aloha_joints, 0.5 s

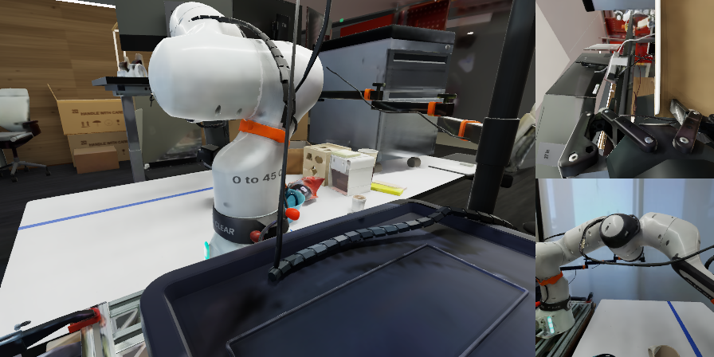R joints -5 66 -29 -52 -107 142 50, 866 -421 327, 56 -82 11, 6 -9 -99, 89. Camera -372 213 376, 79 -54 -31, -56 -83 0
[-0.090, 1.148, -0.515, -0.915, -1.873, 2.482, 0.874, 1.00]

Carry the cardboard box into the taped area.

[0.050, 0.989, -0.585, -1.227, -1.936, 2.445, 1.020, 0.95]
